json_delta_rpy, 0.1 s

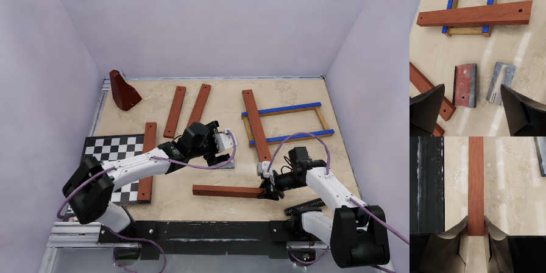R 124 -173 70, -3 84 -55, 99 -7 -15, 20. L 288 -29 152, 49 -70 -52, -86 -31 -40, 86. Camera -159 -1 963, 51 2 -86, 0 -100 -3

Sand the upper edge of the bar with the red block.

{"right": {"position": {"x": -1.4, "y": 0.6, "z": -3.4}, "rotation": {"roll": 0.1, "pitch": -2.0, "yaw": 0.1}, "grip": 0.00}, "left": {"position": {"x": 21.3, "y": 8.1, "z": -15.0}, "rotation": {"roll": -2.8, "pitch": 4.0, "yaw": -0.2}, "grip": 1.00}}
